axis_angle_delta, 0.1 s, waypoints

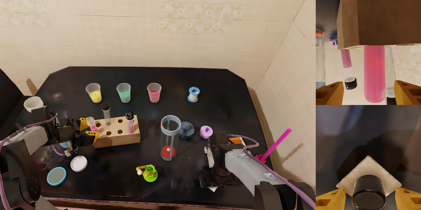R 211 -223 17, 0 0 -100, 13 -99 0, 50. L 354 249 120, 53 -73 -43, 81 58 0, 51. Camera -61 -31 788, 64 4 -77, 7 -100 0

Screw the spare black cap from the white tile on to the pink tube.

right position: 0.6 0.1 0.2; rotation: -0.44 0.78 -0.44 0.6; gripper: 0.0
left position: 0.4 0.3 -0.4; rotation: -0.24 -0.55 0.80 0.5; gripper: 5.2
